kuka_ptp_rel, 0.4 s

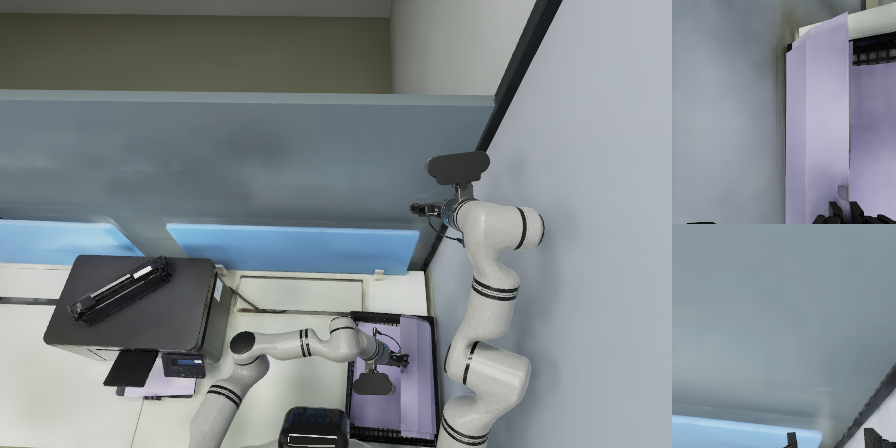R joints 123 57 -85 0 -144 -99 169, 520 -229 601, 61 8 -79, 15 -99 2, 62. L joints -87 -115 -56 -67 -74 65 -75, 267 -209 175, -2 -50 -86, 4 86 -50, 9. Camera 75 -43 1294, 49 2 -87, 3 -100 -1

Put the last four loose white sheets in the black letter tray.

L: PTP_REL {A1 -1.00, A2 1.40, A3 6.31, A4 0.73, A5 -1.70, A6 2.48, A7 -1.53}
L: GRIP(0.0)
